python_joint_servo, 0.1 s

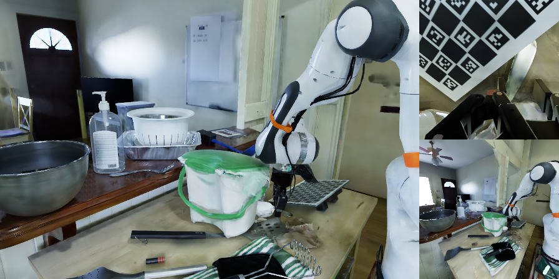R joints 26 9 -49 -149 23 157 -82, 400 -194 13, 6 1 -100, -60 80 -3, 39. Camera 7 617 518, 64 -72 -27, -74 -67 2
arm.servo_j([0.460, 0.149, -0.864, -2.609, 0.406, 2.740, -1.425])
arm.gripper.move(0.039)

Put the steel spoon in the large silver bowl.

arm.servo_j([0.457, 0.184, -0.856, -2.603, 0.411, 2.772, -1.431])
